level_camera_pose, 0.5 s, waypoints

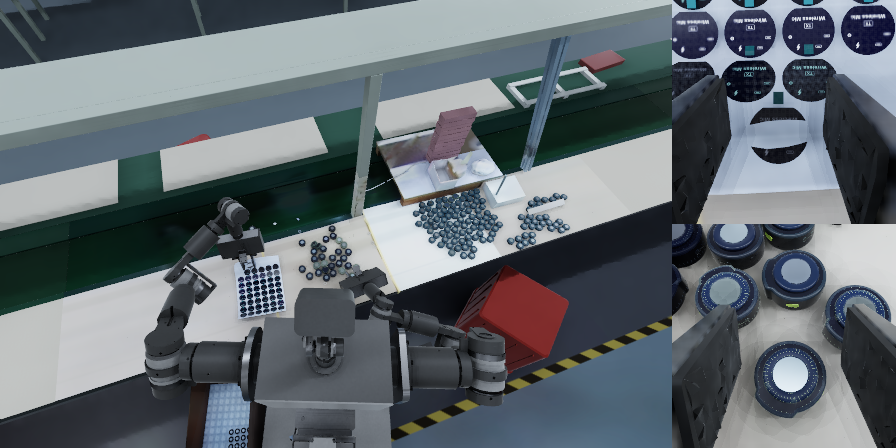R 83 1248 529, -27 72 64, 92 0 40, 37. L -326 1230 553, 9 95 -29, -98 3 -21, 34. Camera 1278, 1 86 52, 100 -1 0
R521812382473572564592500540037 L419808388509595471402503479034

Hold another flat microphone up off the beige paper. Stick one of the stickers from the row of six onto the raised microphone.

R521815382472571565592500540035 L419810388508595471402503480030
